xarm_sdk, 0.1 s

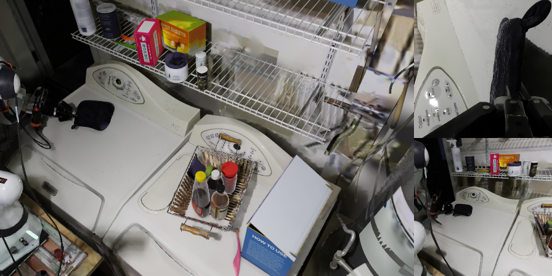R 503 224 52, 53 -76 -37, -21 30 -93, 3. Camera -51 -902 1210, 52 36 -77, 57 -82 0
arm.set_servo_cartesian([502.6, 223.6, 51.7, -111.8, -0.1, -145.2])
arm.set_gripper_position(30)

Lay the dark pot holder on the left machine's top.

arm.set_servo_cartesian([509.8, 228.4, 51.8, -112.2, -0.1, -145.5])
arm.set_gripper_position(0)
